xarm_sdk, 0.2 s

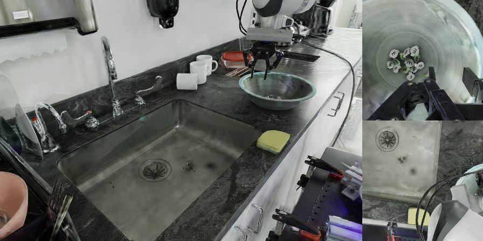R 437 -245 257, 3 1 -100, 96 27 3, 40. Camera 193 590 572, 50 -69 -52, -82 -57 -3
arm.set_servo_cartesian([437.2, -245.4, 257.1, 178.2, -0.1, 105.5])
arm.set_gripper_position(399)

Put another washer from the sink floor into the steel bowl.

arm.set_servo_cartesian([441.4, -207.4, 278.9, 179.8, -0.1, 104.0])
arm.set_gripper_position(401)
